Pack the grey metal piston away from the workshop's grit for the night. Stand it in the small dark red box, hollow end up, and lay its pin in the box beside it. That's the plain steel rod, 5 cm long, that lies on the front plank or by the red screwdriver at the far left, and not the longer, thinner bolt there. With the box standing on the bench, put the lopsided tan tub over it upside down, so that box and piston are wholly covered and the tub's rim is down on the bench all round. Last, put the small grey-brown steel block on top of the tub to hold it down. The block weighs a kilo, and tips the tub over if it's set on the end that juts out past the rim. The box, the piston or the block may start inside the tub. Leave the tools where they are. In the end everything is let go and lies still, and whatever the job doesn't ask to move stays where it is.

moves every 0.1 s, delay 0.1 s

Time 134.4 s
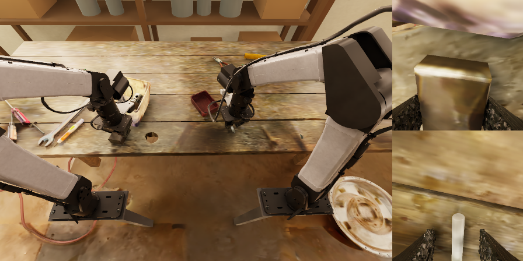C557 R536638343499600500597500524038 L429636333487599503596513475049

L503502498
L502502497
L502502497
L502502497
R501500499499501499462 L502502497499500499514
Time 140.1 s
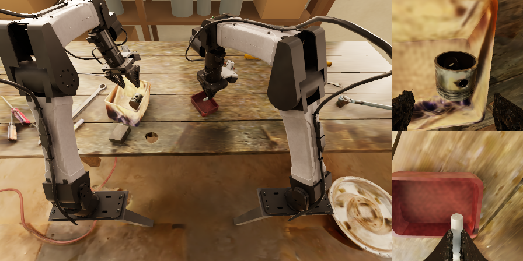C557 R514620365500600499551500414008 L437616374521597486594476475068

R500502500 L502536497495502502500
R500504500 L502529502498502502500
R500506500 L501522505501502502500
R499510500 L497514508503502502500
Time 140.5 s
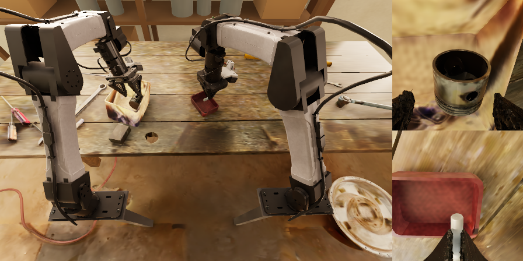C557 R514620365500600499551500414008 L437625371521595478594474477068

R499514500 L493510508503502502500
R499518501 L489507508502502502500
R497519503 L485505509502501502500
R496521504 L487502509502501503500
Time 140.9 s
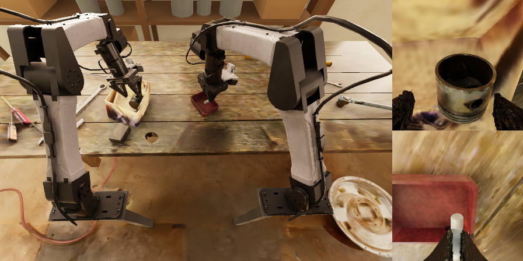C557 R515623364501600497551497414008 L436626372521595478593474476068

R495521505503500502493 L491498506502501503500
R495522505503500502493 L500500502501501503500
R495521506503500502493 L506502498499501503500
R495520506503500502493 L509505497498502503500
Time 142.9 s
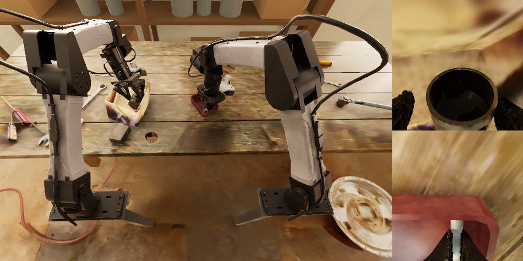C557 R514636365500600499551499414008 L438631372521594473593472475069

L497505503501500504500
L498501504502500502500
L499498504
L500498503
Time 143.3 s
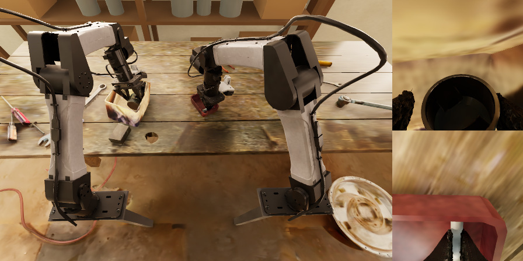C557 R514637365499600500551500414008 L437633372517594472594476475069

L501498503
L501498502
L501497501
L501497500
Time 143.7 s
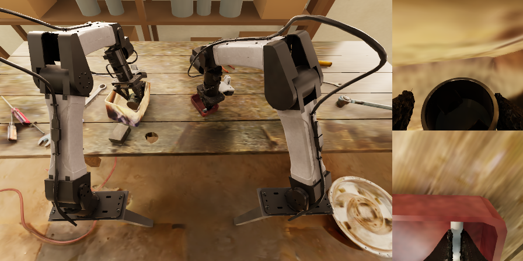C557 R514637365499600500551500414008 L437633372516595473594477475069

L501497499
L501497499
L501497499
L501497499
L501497498
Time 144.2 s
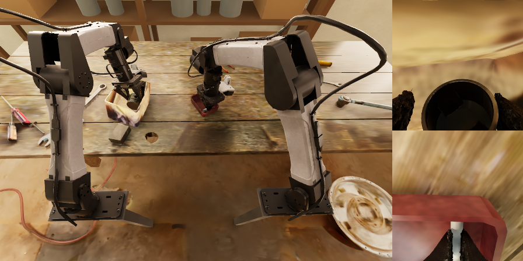C557 R514637365499600500551500414008 L437634373516595474594477475069

L501497498
L501497498
L501497499
L501497500
L501497500
L501496500500498500500
L501496499500497501500
L501496499500492502500
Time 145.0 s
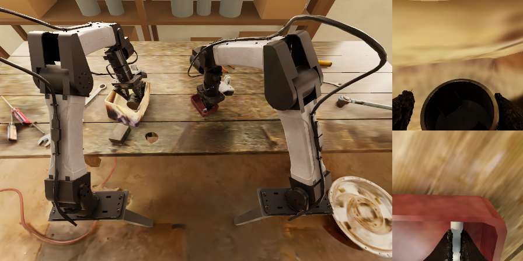C557 R514637365499600500551500414008 L437634372517595473594477475069

L501497498500488502500
L501498499500485503500
L501499500501484503500
L501499502501486503500
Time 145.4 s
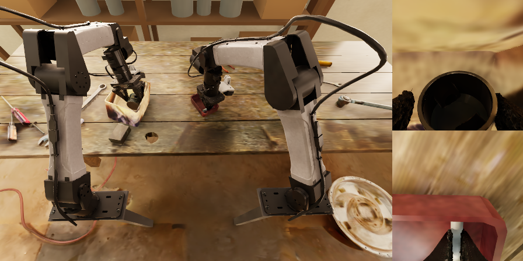C557 R514637365499600500551500414008 L437633371517595474597479485069

L501500503501489502500
L501500505501492501500
L501501504501495501500
L501501503501497500500
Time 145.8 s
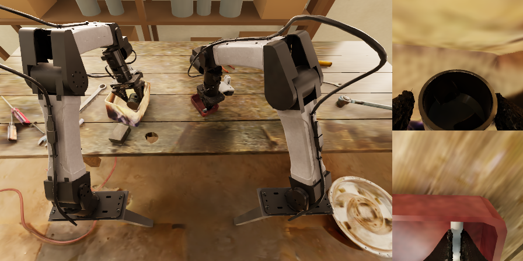C557 R514637365499600500551500414008 L437632371517595475598481494069

L501501503
L501500502
L501500502
hold
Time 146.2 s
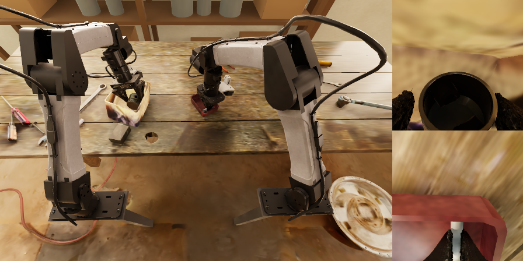C557 R514637365499600500551500414008 L437633371517596476598482496069

hold
hold
hold
hold
R500499499500500499514 L500500500500500500460
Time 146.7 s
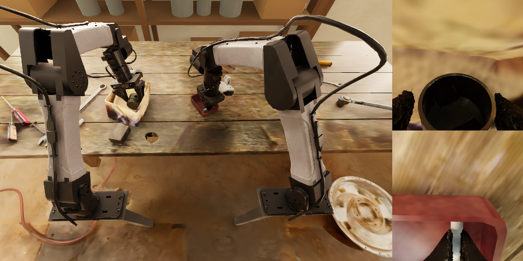C557 R514637365499600500551500414008 L437633371517596477598481496069

R500499499500500499511 L500500500500500500460
R500500499500500500508 L500500500500500500460
R498500503 L500500500500500500460
R498500503 L500500500500500500460
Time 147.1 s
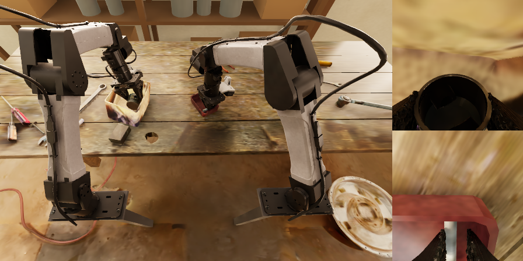C557 R515637364500600499551499414018 L438633371518596477598481496054

R498499503
R498497503 L499495500501500500490
R498493503 L498490500503500500490
R498485504 L497476500508501500490
R498477504 L496463501513501500490
R500466505501501501500 L496450504518501500490
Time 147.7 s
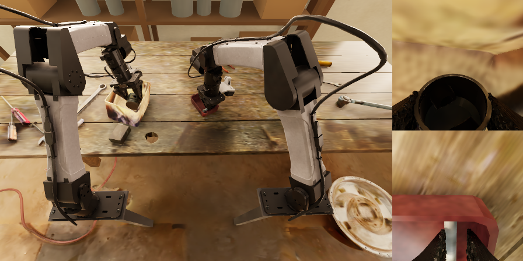C557 R515636364501600499551498414018 L437628370518596481598481495054

R502456505 L496444506521502499490
R508454506502503501500 L501449507521503498490
R516456505501505501500 L507456507520505497490
R524460506501507501500 L517464508518507496490
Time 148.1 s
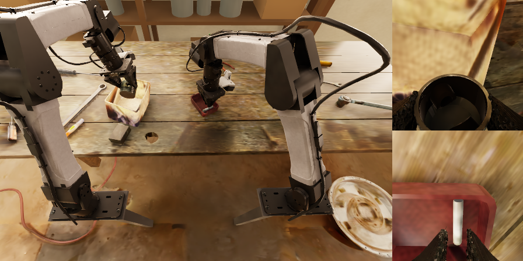C557 R514631365501600498550498414018 L437612371520598499598481491054

R530459511502509501500 L525468509518509494490
R534459514504510502500 L533468509518511492490
R534462514504510502500 L538467510519513491490
R534464513504510502500 L540466512521513490490
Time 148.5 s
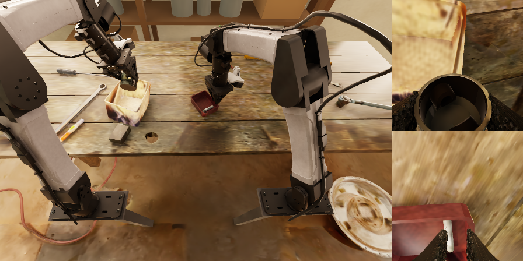C557 R524626368501600497542497409018 L444601370526596514595477481054

R535467511504510501500 L541466513522513490490
R535469510503510501500 L544468513524514489490
R535470509503510501500 L546468515525515489490
R536470509503510501500 L549472517527515488490
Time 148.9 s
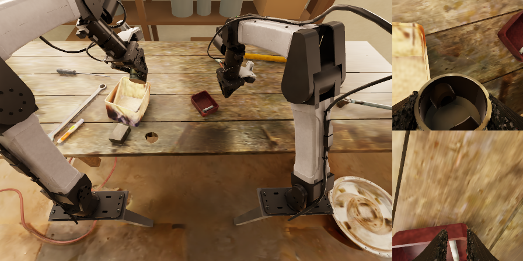C557 R533622372500600497533497406018 L456593369536590525590474466054

R536470509503510501500 L550473519529515487490
R536469509503510501500 L552479520530515486490
R535469509503509501500 L553481522531516486490
R534467511504509501500 L554485524533516485490
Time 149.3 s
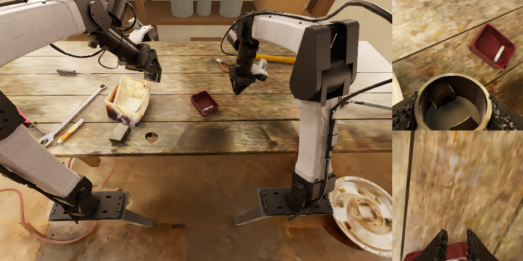C557 R544621374501600496523496403018 L469593368548581535582472450054

R534466512505509501500 L554487525534515484490
R534466512505509501500 L553490525534515484490
R535468510504509500500 L552489525535514484490
R535468510504509500500 L551489526536514484490
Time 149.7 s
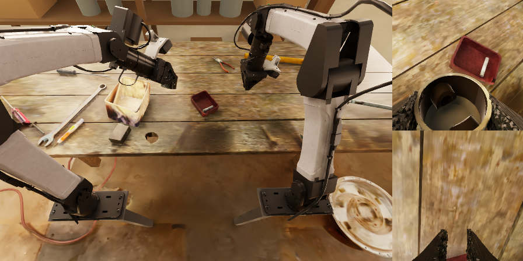C557 R553618377500600497515497401018 L480600369559570540573474437054

R535470509503509500500 L550493525535513484490
R536473509502509500500 L548500524533512485490
R537477508501509500500 L546507523530512486490
R534483506500508499500 L543508520529511486490
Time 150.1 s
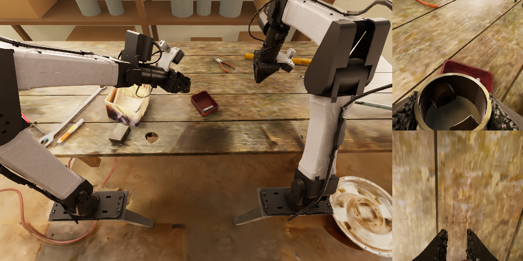C557 R562611381499600501505501400018 L492606370571554546563481425054

R529490504498507499500 L538502519528510487490
R524493503498506499500 L533496516526509488490
R520493502498505499500 L529491514524508489490
R517493501498504499500 L524489512522506490490
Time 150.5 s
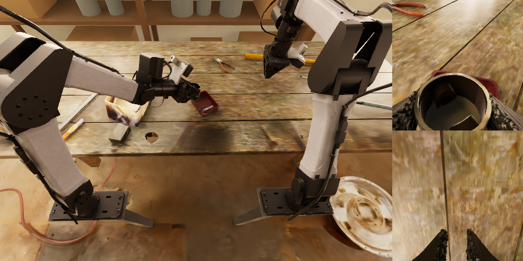C557 R570609383499600501498501400018 L500615372578543546556486418054

R515493501499503499500 L521492510519506491490
R514494500499503499500 L518494508517505492490
R513494500499503499500 L516495507515504493490
R512494500 L514494506514504494490
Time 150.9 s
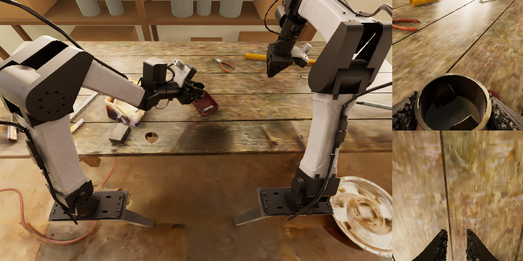C557 R573608384499600501495501400018 L504616374582534547552492415054

R512494501 L514494505513504494490
R512495501499503499500 L513496505513504495490
R512495501 L513498505512504495490
R511495500 L512497504511503495490
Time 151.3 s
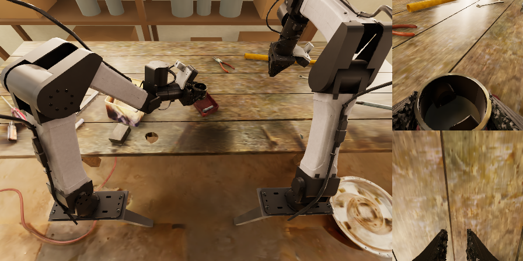C557 R574608384499600501494501400018 L506617374583531546550493414054

R509495499 L510494505511502496490
R508495500 L509491505511502496490
R508495500 L508491505510502496490
R508496500 L507492505509502496490
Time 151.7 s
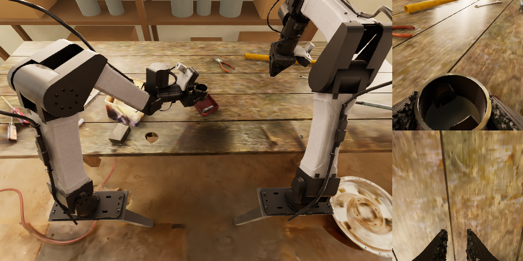C557 R575608384499600501494501400018 L507618374584530546550494413054

R507497499 L507493505509502496490
R505498499 L507493505508501497490
R503499499 L506490504508501497490
L505485505507501496490
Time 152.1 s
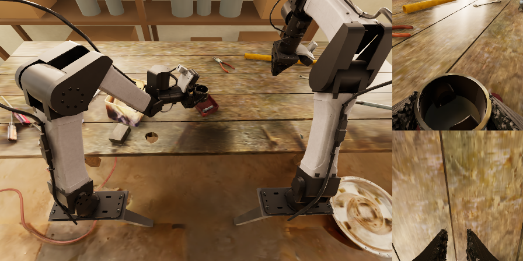C557 R576607384499600500492500400018 L508619373584529545548496412054

L503485505506500497490
L501490505504500498490
L500494504
L500497503
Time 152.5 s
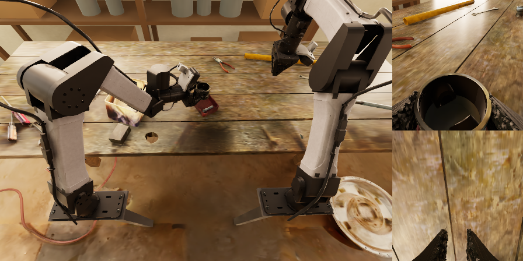C557 R576607384499600500492500400018 L509616374585524546548500412054

hold
L499501501
L499502500
L499502500
L499502500
L499502500
L500502500
L500502499
L500502499
L500502500
L500502500
L499502500
L500506500
L501511500
L502519499
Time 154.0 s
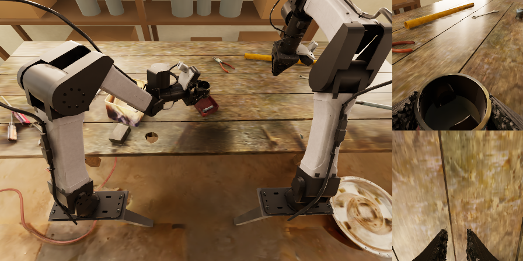C557 R577607384500600500492500400018 L509616375586523546547500412054

L502522500
L502516501
L502509502503499497490
L502502502505499497490
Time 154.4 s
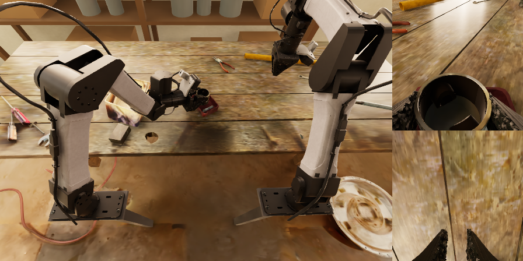C557 R577607384500600500492500400018 L509625374585528545548497412054

L502499502505499497490
L502500502505499497490
L502501502504499497490
L501500501504499497490
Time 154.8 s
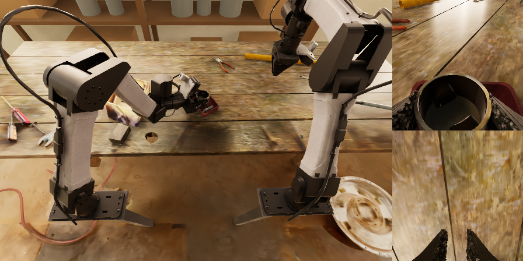C557 R577607384500600500492500400018 L509628375585527545548498412054

L501499501503499498490
L501502501502499498490
L501502500
L501502500
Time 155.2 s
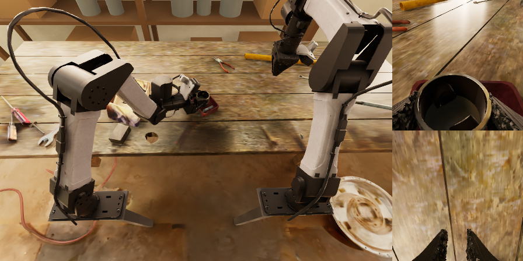C557 R577607384500600500492500400018 L509628375585524546548500412054

L500502500
L500502499
L500502499
L500502499
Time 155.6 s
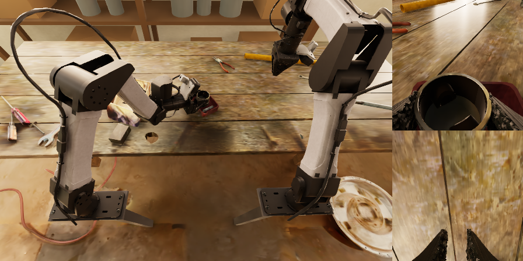C557 R577607384500600500492500400018 L509628375585524546548500412054

L500502499
L500502499
L500502499
L500503499
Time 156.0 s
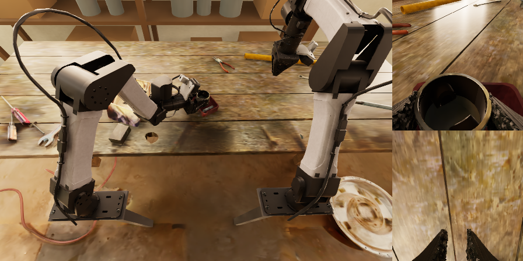C557 R577607384500600500492500400018 L509628375586523546548500412054

L500503499
L500503499
L499503499
L499503499
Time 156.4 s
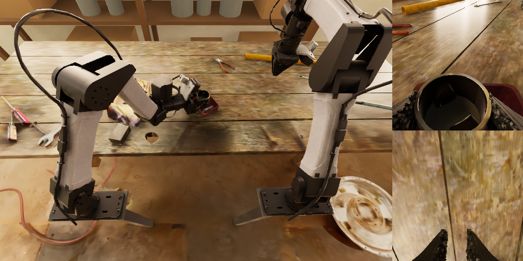C557 R577607384500600500492500400018 L510628375585523547548500412054

L499503499
L499503499
L499503499
L499503499
L499503499
L499502499
L499503499
L499502499
L499502499
L499502499
L499502499
L500502499
L500502499500500501528
L500502499499500501528
L500502499499500501524
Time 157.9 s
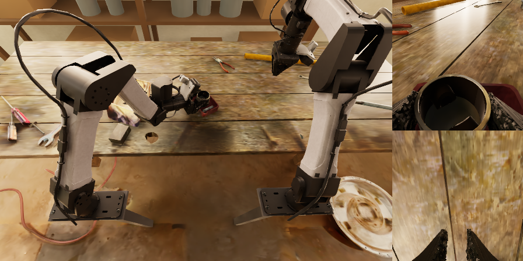C557 R577607384500600500492500400018 L510628375586522547548500412081

L499502501
L499502501
L499502501
L499496501
L499491501
L499476501
L498462502
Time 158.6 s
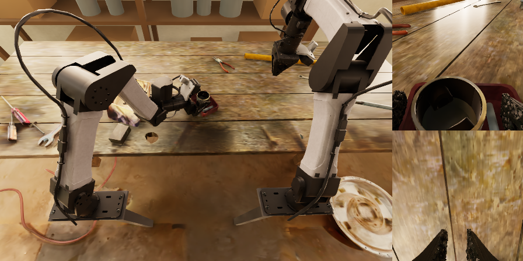C557 R577607384500600500492500400018 L510628375585523547548500412081

L493453502497497502500
L488446503497495503500
L479456501493492506494
L471472500488490510494
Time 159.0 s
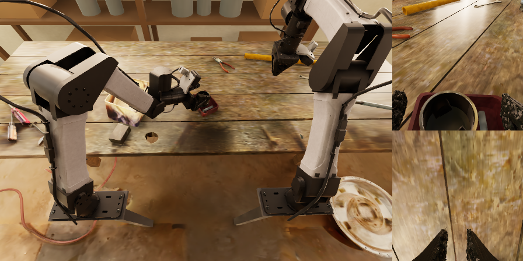C557 R577607384500600500492500400018 L508617374583530547550497413079

L463487499483487513492
L457495499480485514495
L456495499480485515493
L457491500481485515495
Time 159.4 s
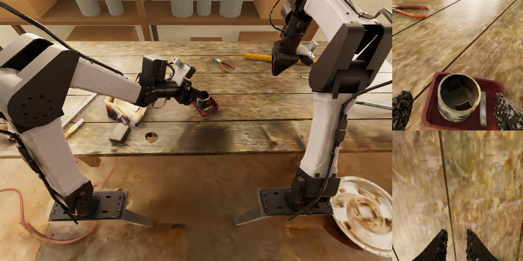C557 R577607384500600500492500400018 L499617372573548548559489420070

L458485502482485514493
L458481501483485514495
L457481499483485514493
L456482497483485514495
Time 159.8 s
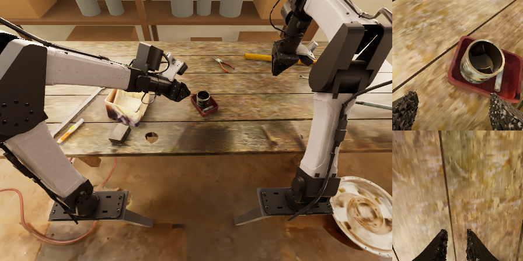C557 R577607384500600500492500400018 L487618372557569545572484432061

L456483496482485515493
L455483494482485515500
L455483494482486515494
L454488492480486515500
